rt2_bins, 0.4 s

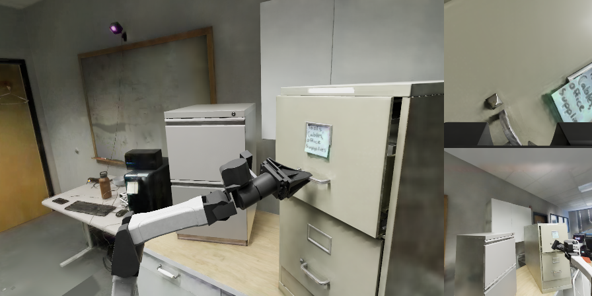R 380 -410 531, 84 -49 25, -42 -27 87, 17. Camera -272 -566 779, 82 53 -23, 53 -84 -5

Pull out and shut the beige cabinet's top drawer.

0 141 120 127 128 128 128 255
